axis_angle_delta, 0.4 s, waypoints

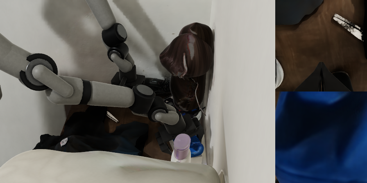R 622 -10 52, 34 14 -93, 87 32 37, 89. L 422 195 53, 4 -2 -100, -98 19 -4, 0. Camera 597 -948 934, -10 80 -59, 99 13 0

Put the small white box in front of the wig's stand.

right position: -0.1 0.1 -0.1; rotation: 0.05 0.93 -0.37 0.2
left position: -0.2 0.5 0.5; rotation: 0.22 0.53 0.82 1.1
